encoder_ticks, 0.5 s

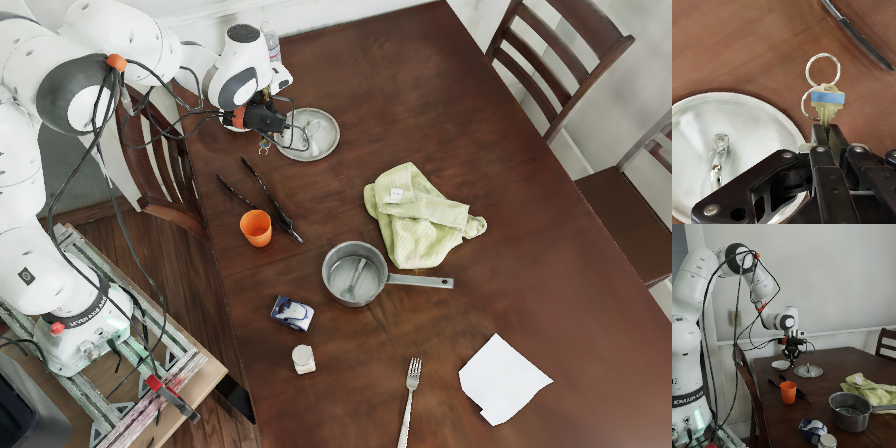R joints -3 26 6 -119 -3 146 -25, 592 36 93, 0 1 -100, -51 86 1, 8. Camera 109 -629 1123, 34 30 -89, 64 -76 0
2012,2345,2122,699,2018,3705,1760,8

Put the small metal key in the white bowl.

2131,2444,2157,879,1959,3619,1786,0
